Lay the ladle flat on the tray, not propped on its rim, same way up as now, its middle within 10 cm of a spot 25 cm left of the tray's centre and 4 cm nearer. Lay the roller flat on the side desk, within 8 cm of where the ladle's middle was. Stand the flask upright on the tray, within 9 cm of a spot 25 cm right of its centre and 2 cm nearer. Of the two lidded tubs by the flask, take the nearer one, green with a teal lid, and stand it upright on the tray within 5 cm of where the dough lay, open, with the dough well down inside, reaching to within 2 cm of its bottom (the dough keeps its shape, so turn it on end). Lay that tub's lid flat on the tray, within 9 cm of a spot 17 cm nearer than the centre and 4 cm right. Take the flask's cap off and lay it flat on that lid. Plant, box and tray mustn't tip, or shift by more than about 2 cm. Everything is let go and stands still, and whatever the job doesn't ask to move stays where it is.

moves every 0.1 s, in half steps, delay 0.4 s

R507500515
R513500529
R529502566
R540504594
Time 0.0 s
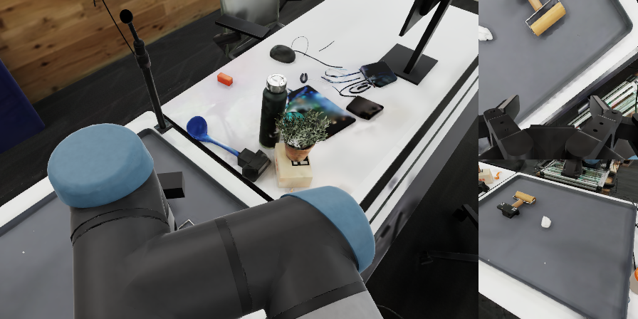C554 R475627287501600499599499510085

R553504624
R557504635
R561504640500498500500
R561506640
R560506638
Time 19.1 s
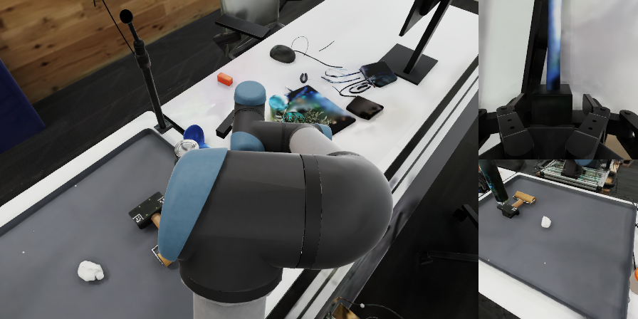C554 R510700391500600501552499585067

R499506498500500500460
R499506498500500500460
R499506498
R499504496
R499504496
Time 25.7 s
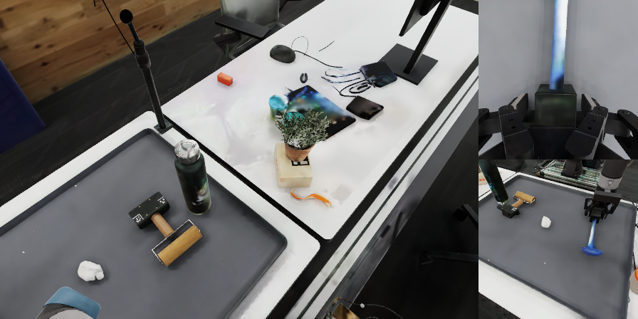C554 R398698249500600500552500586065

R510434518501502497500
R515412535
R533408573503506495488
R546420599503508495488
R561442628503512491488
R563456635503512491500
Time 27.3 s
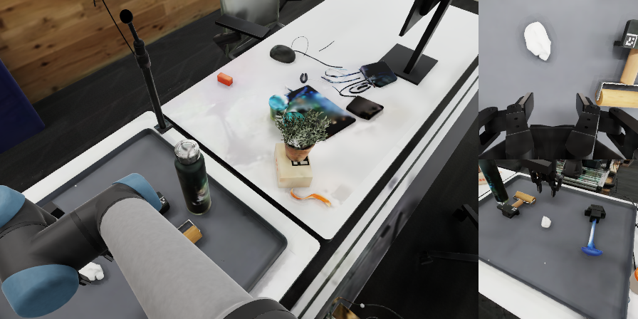C554 R427673306515599501564489576053

R550530579500506492500
R534524554501504496500
R514514525
R506506513
R501502504
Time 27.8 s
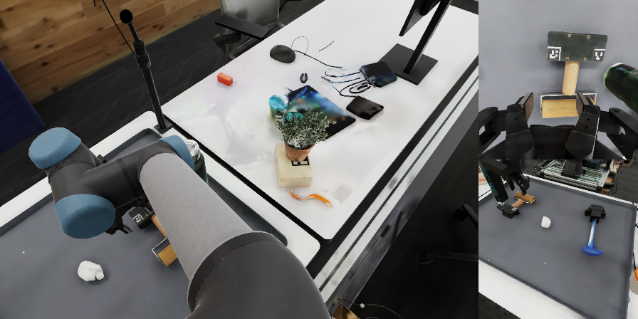C554 R443676334523597500569484571053

R501502504
R501502504
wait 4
R503512501
R507524502
R514548504
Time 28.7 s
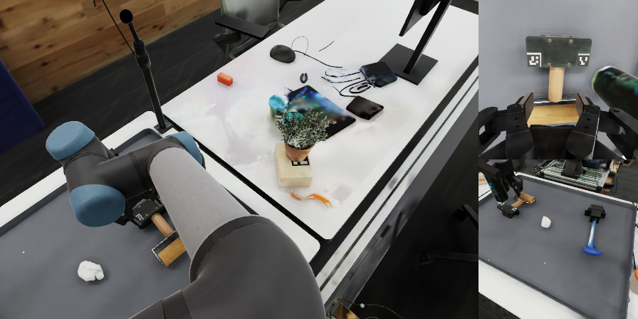C554 R446678339524597500569483570053

R518566505
R520574502
R519572500
R516558497
R513548496
R511532495
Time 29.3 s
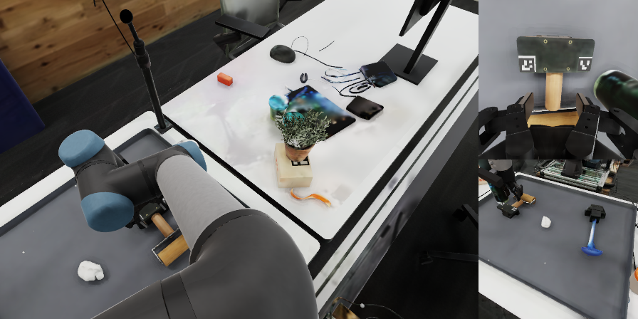C554 R448687341524597500569482570053

R509524495
R505512496
R503508495
R503504495497500499460
R503504495497500499460
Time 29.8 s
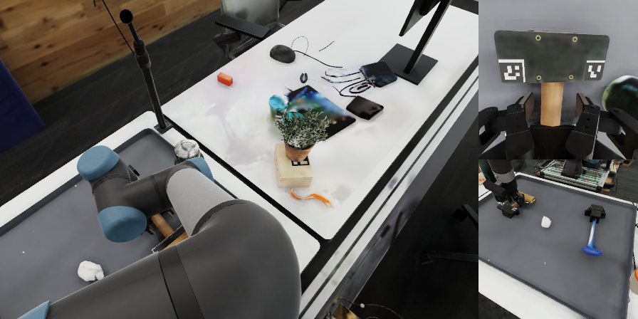C554 R451697341524597500570482570053

R501504497500500500460
R501504497500500500464
R500500500500500500473
R500500500500500500474
R500498500500500500474
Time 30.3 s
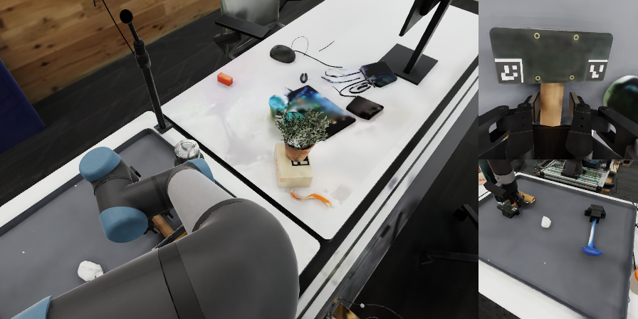C554 R451699341524597500569483570031

R500494500
R500496500
R500496500
R498486501
R498476501
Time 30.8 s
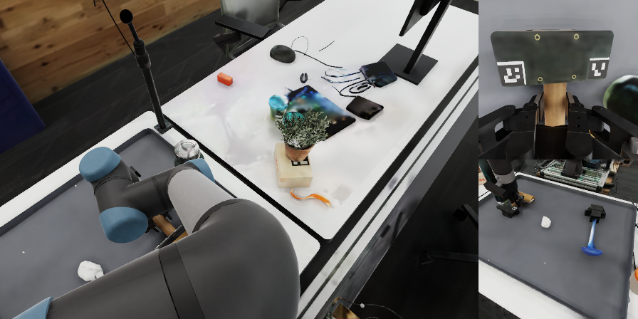C554 R451698341524597500569483570026

R485452507500506500490
R471434515500510500490
R444424541503518501490
R426428559503522501490
R419444590501522502490
R426458607500520500490
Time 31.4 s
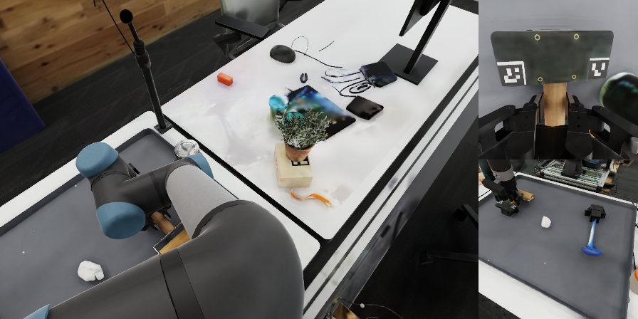C554 R450694341525597499571483568026

R453472626500512500490
R476478631500508500490
R518486631498500501490
R542488629500496500490
R578492616500492500490
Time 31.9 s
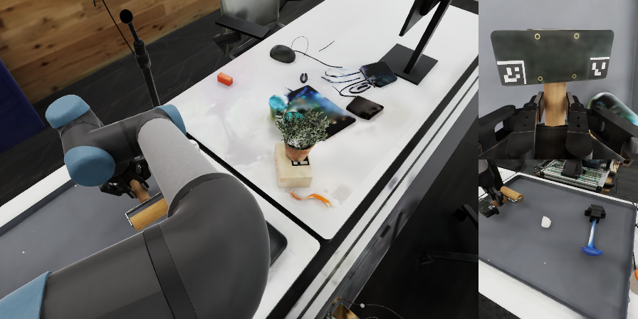C554 R434680362524597496581482555026

R595494609500488500490
R613498595498486501490
R617500593500486500490
R621506586500486500490
R623510585499486498490
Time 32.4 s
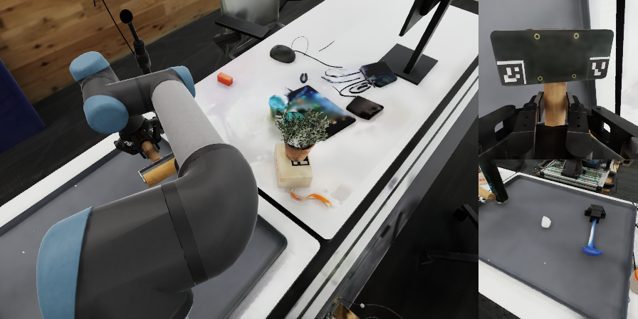C554 R443677389524597496580483558026

R623522579499486498490
R622532575500486500490
R608556563500486500490
R596572554500486500490
R568580535500488500490
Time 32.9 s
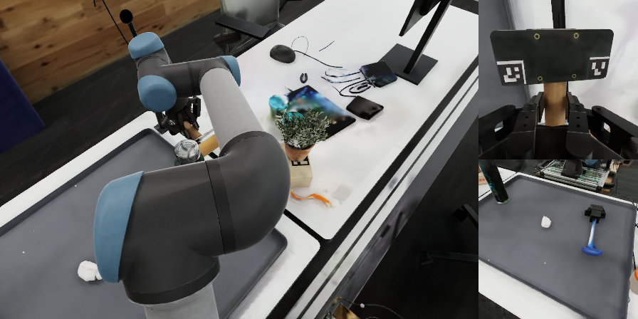C554 R470678409524597498573483566026

R548578521498490501490
R521564508
R511552503
R501534497
R501526497
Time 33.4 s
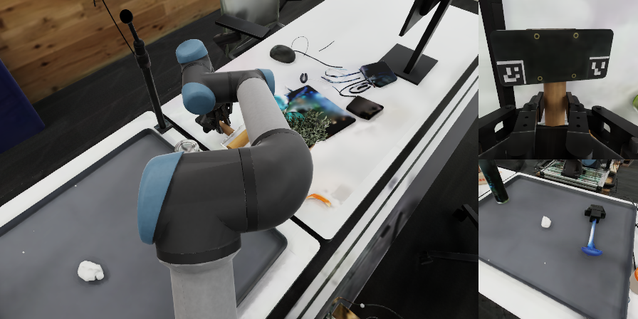C554 R492691422524597501565483574026

R499514496
R499508498
R499504498
hold
hold
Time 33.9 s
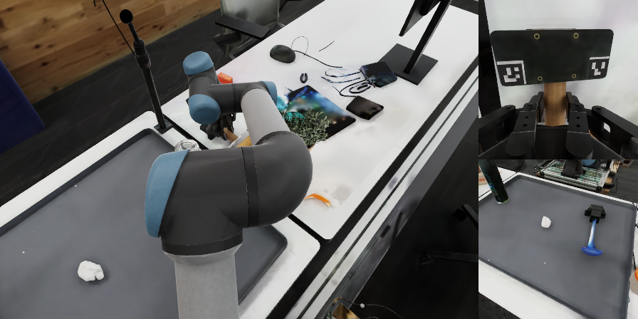C554 R494700422524597501564483575026

R499504498
hold
hold
R499500498500500500523
R499500498500500500523
R499500498500500500523
R500498500500500500516
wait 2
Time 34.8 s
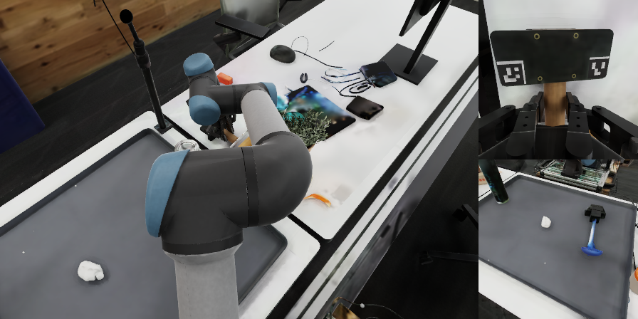C554 R494701422524597501564483575029

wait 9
R501482502
R501466502
R516434503501502502500
R531412507499506503500
R569402514495510506536
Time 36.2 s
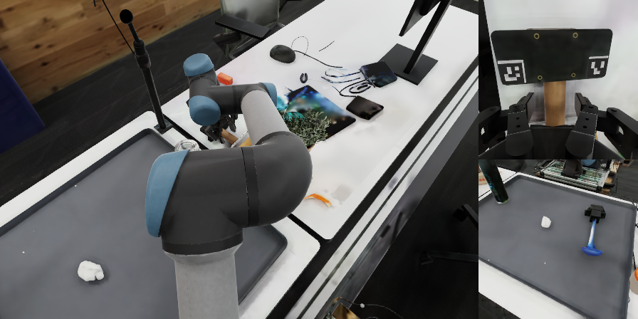C554 R494700422524597501564483575049

R594406521494514506536
R623424526494518508535
R632436528494520508522
R642454527494518508509
R644468524492518509500
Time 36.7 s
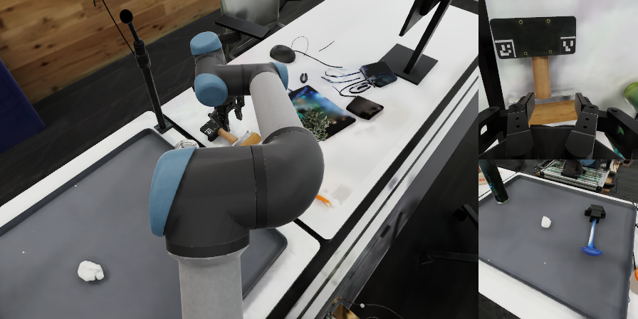C554 R502685423522597497568487572056

R635488517492516509500
R625502511492516509500
R591514503494510508500
R563518501495506506500
R527516500
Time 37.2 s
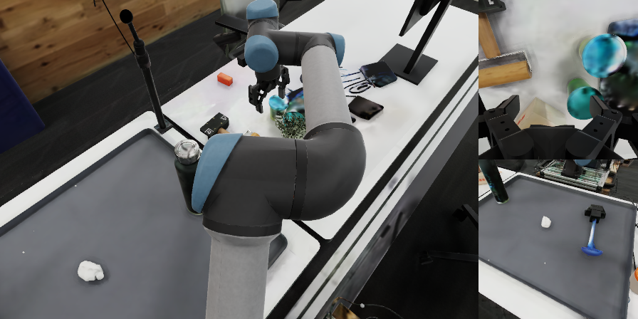C554 R535671429514598489579496561085

R513512500
R502510499
R502510499
R502510499
R502508499
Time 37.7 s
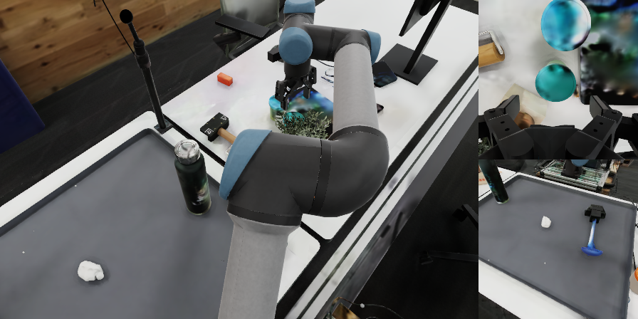C554 R548672430510599486582500557085

R500506500
R500504500
hold
hold
hold
R502516499
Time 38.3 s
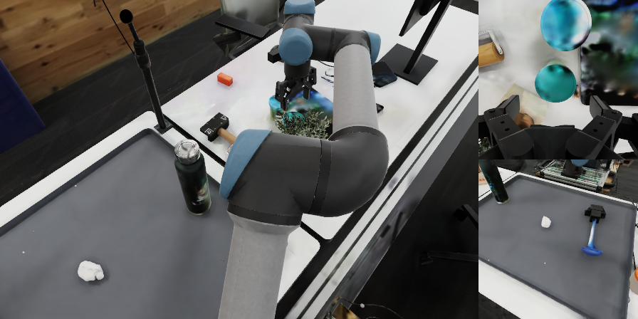C554 R548673430510598486582500557085

R503532497
R505556494
R504566492
R504562492
R504552492
R504534492
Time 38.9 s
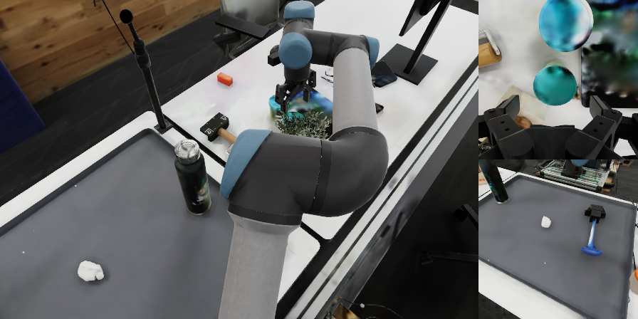C554 R549677430510598486582500557085

R503524495
R501512496
R501506497
hold
hold
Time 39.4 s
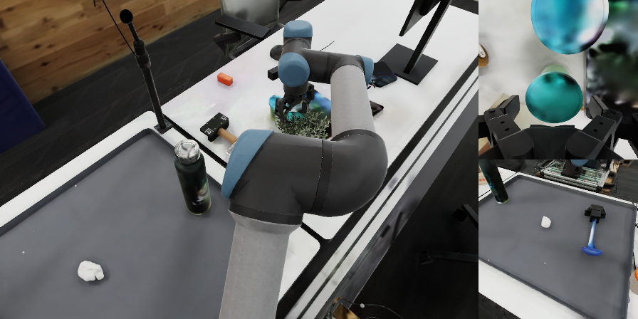C554 R549688428510599486582500557085

R499500498500500500460
R500500500500500500460
R500498500500500500460
R500498500500500500460
R500496500502500499460
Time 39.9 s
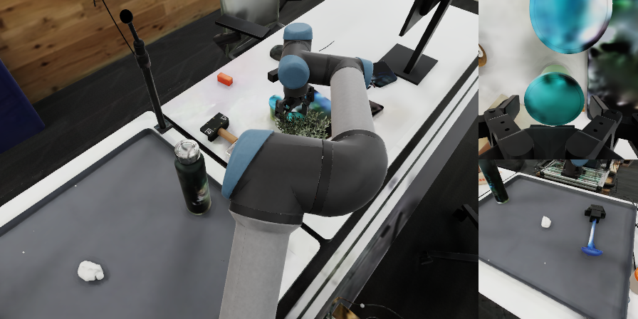C554 R550689428510598486582500557084

R500494500502500499460
R500494500
R500496500
R501496502
R501496502
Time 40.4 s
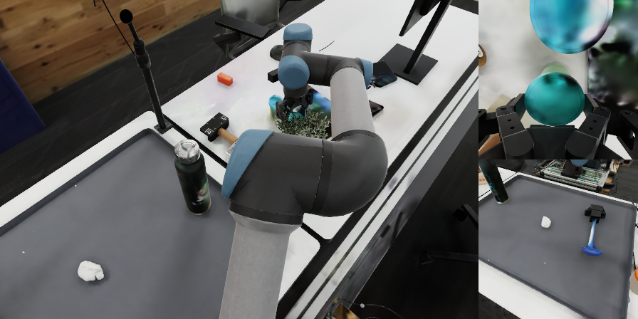C554 R550689428510598486582500557068

R501494502
hold
hold
R498486501
R498476501
R479452498500506500490
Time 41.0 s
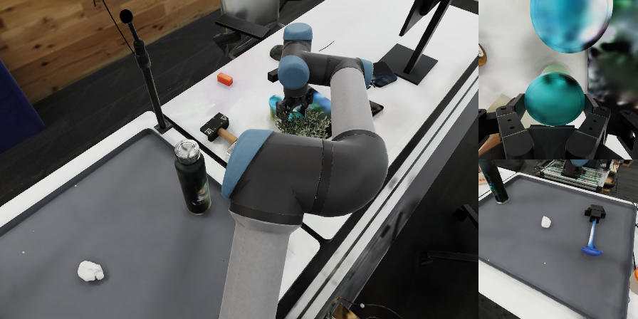C554 R550689428510599486582500557068

R458434499500512500490
R415432489500522500490
R387442481500530500490
R364464459502538499490
R359478443502544499490
R364494419500548500490
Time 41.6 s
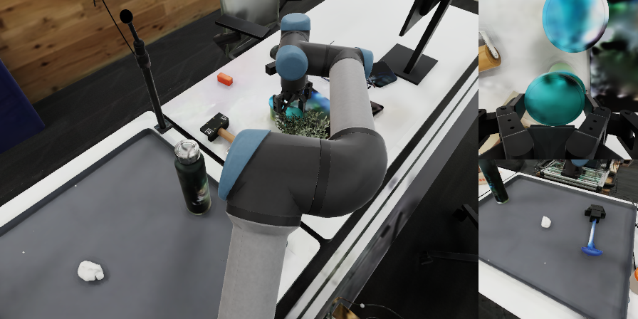C554 R545681427509598485585500553068

R375496407500552500490
R400502387500558500490
R415504376502564499490
R446506360500568500490
R462508353500570500490
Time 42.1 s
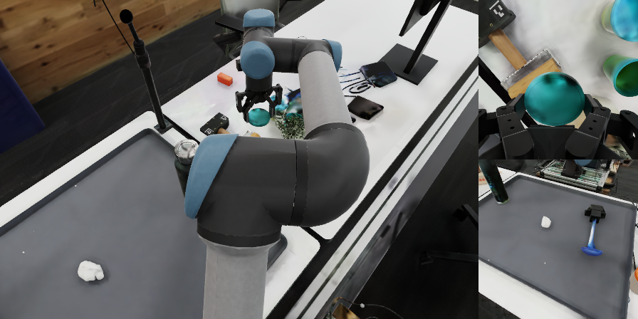C554 R516675415504598483597500522068

R486508347501570502490
R496508346503572501490
R502508346502568499490
R500508347500568500490
R488510349500562500490
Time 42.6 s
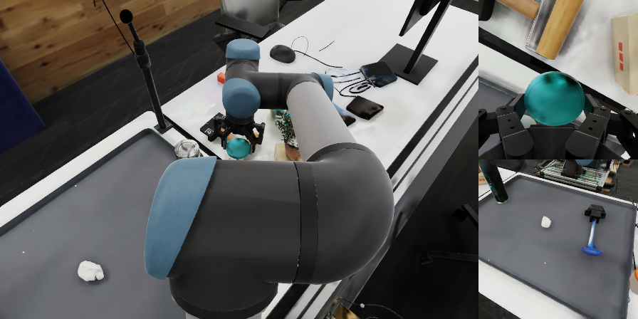C554 R502677385495598483596500471068

R478510350500560500490
R457512354500552500490
R440512362500546500490
R420512370500540500490
R408514374500536500490
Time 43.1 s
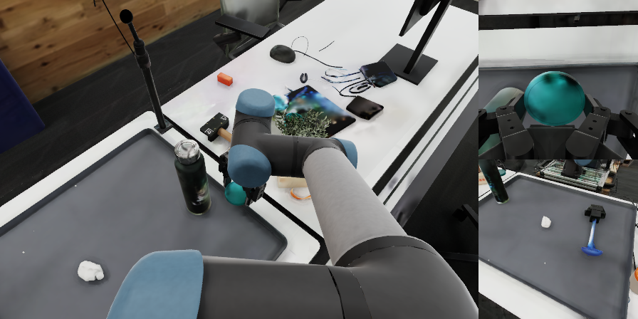C554 R501680349487598488567500426068

R398516381500532500490
R394518382500528500490
R391522387500526500490
R390526388500526500490
R395538392500524500490
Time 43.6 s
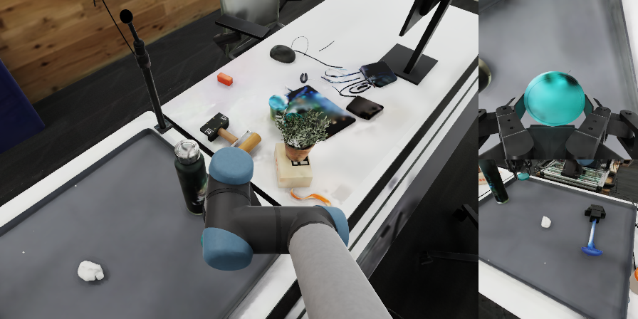C554 R486683319484599493537500407068

R403546396500524500490
R428556418500518500490
R446560435500514500490
R474554464498506501490
R487546479
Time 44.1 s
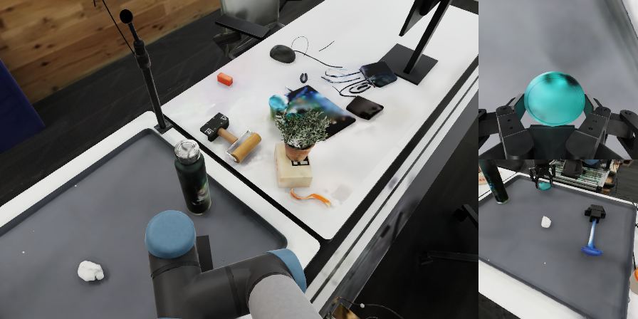C554 R462689294483599497517500401068

R498530492
R500522492
R500510494
R500508494
R501504496
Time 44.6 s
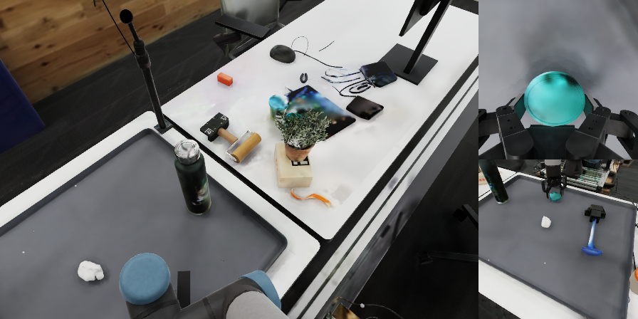C554 R452699285482598499509500400068

R501504496
R501504496
R501504496
R499502496
hold
R499500498500500500516
R500500500500500500516
R500500500500500500516
R500500500500500500512
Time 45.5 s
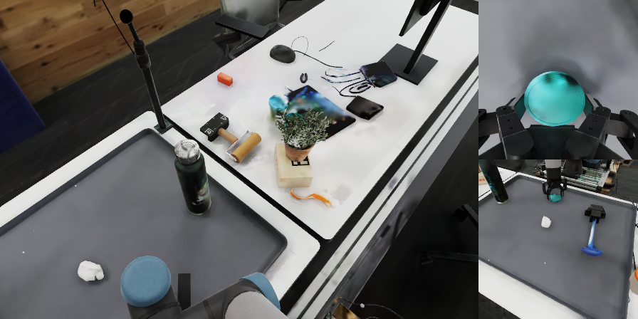C554 R452701284483598498509500400068

hold
hold
R498484501501502497500
R495468504
R472440517502504487484
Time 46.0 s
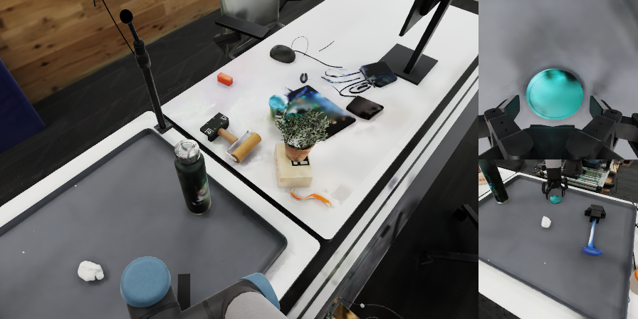C554 R452701284483598498509500400084

R453424529501508477484
R415422550502514460484
R395436560503518449500
R373460569502518439500
R371474570499520437500
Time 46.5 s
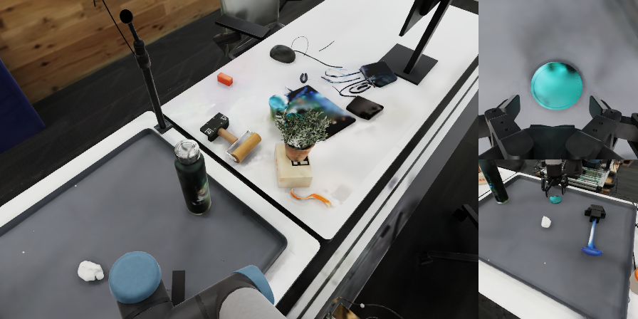C554 R450695285488599498507499400077

R366492569495522437500
R366500567494522435500
R374516558491520438500
R381524550491518444500
R414526533494514460500
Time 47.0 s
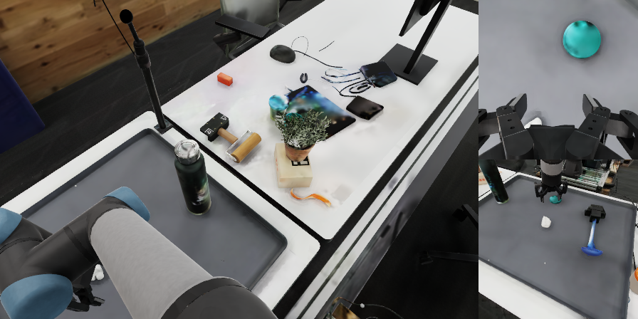C554 R425684299531595497492499400068

R439522521495510472500
R476512510498504488500
R489506504
hold
hold
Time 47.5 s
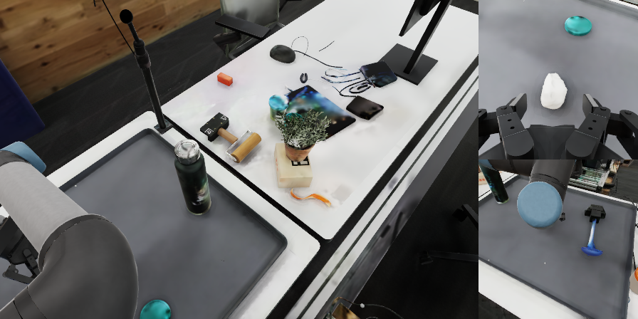C554 R399687311566573484478500403068

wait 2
R504510501
R511520501
R522536497
R530544497
R535540498
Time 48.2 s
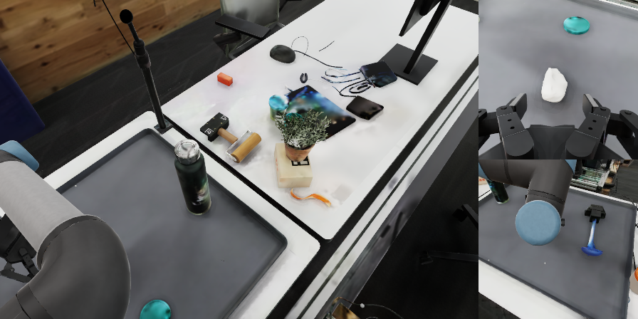C554 R397688312569571483476500403068

R531532499
R523518499
R516512499
R509500503
R508498504
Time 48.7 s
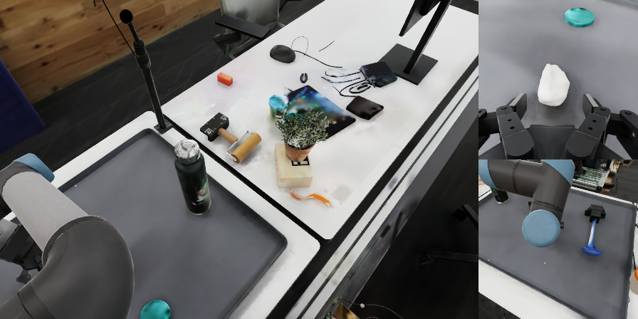C554 R403698310569570483477500403068

R504496505500500500460
R503496503500500500460
R503496503500500500460
R503498503500500500460
R503498501500500500464
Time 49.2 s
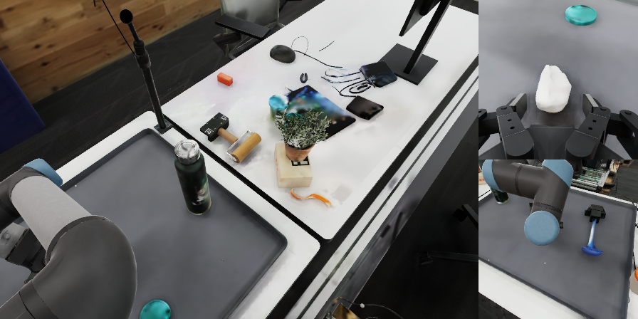C554 R405700310569570483477500403067

R501498502500500500468
R501498502500500500469
R501500502500500500469
hold
hold
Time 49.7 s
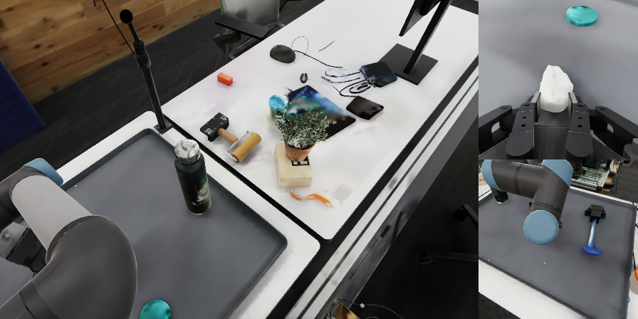C554 R405700310569570483477500403031

R500488500
R500476500
R509450514501494504490
R516430531502486508490
R535420566503468518490
R549426591501456525490
R566442618499444532490
R571454627498440534490
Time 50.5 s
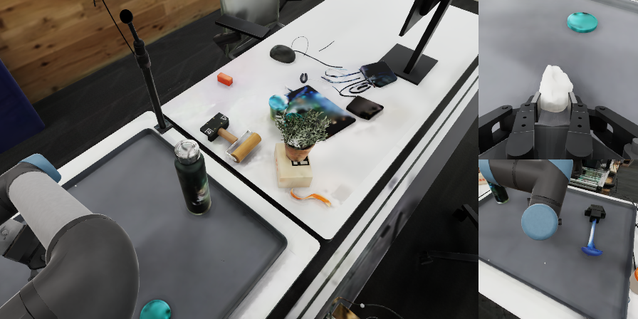C554 R406692313568572486480500402031

R575468634494434535490
R575472632492434534490
R577478631487434533490
R578478629485434532490
R584480627480434529490
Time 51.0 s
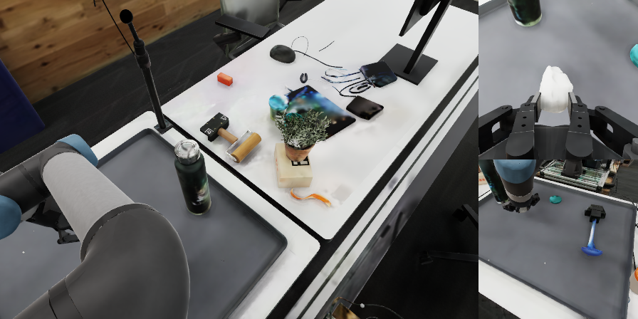C554 R420680338549586511523500403031

R587480624477432526490
R593480618474434523490
R596480614474434523490
R610482604474434517490
R617484593473434515490
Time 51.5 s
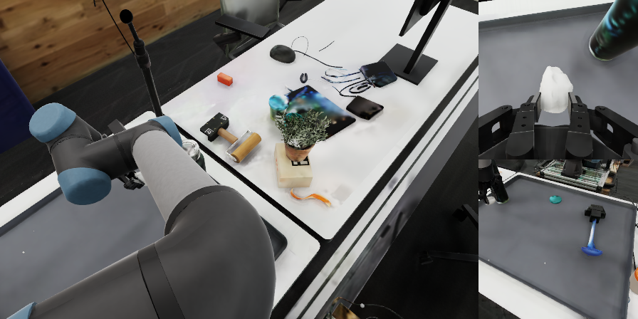C554 R437675365521596517566499425031

R626486582473436508490
R629486577473436508490
R635490571476436503490
R637488570475438501490
R638490568476438497490
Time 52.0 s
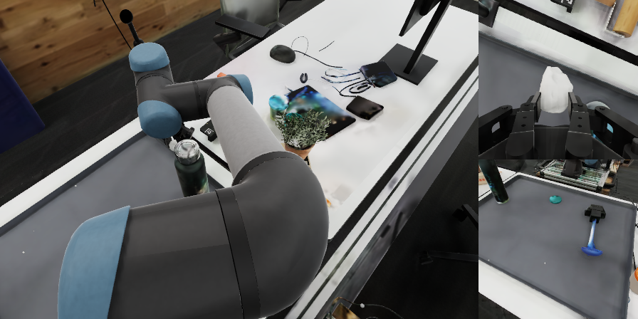C554 R462670389501600501595500468031

R640490567475438495490
R641492563475438493490
R641492563477440493490
R643496562476440489490
R645498562477440486490
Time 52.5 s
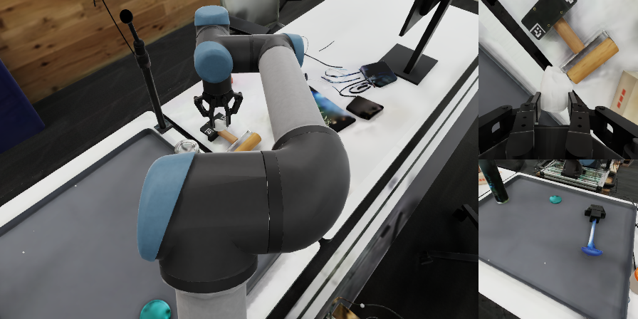C554 R493665405504598482598500519031

R644506560478440482490
R643512556478442482490
R622530542479452481490
R602542533484462482490
R560544517490478487490
